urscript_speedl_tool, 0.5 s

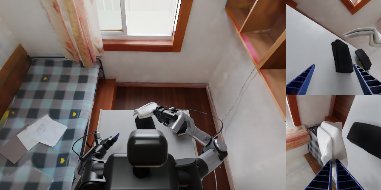R 88 1087 584, -38 68 62, 23 72 -65, 9. L -205 1175 434, 38 43 82, 73 -69 2, 88. Camera 1355, 0 83 56, 100 -1 0

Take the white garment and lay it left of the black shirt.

speedl(in_tool([-0.222, -0.046, 0.113, 0.19, 0.22, 0.16]), a=5) # right
rq_move(255) # right
speedl(in_tool([0.110, 0.093, 0.074, -0.28, 0.05, -1.06]), a=5) # left
rq_move(38) # left
